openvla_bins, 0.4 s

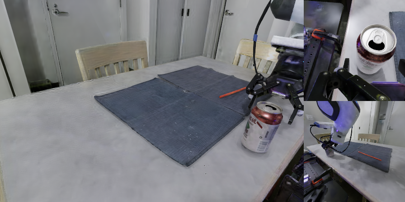R 294 38 470, -52 84 -15, -73 -34 59, 88. Camera 330, 4 -88 -48

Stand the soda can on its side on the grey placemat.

119 133 121 128 128 128 255
